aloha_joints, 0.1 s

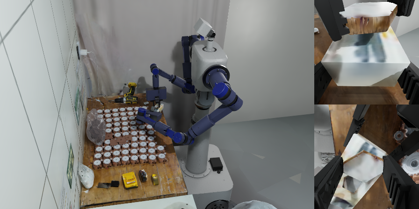R joints -92 120 72 -120 -28 123 -91, 327 -103 90, -1 11 -99, 100 6 -1, 34. L joints 46 94 -27 -57 -107 67 87, 335 -96 43, -46 -82 -35, -87 50 -1, 51. Camera 515 1619 1291, -9 -82 -56, -99 11 0
[0.805, 1.646, -0.473, -1.001, -1.859, 1.164, 1.514, 0.63, -1.608, 2.097, 1.258, -2.086, -0.486, 2.141, -1.589, 0.42]

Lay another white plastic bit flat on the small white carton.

[0.805, 1.646, -0.473, -1.001, -1.859, 1.164, 1.514, 0.14, -1.608, 2.098, 1.252, -2.083, -0.488, 2.139, -1.583, 0.00]
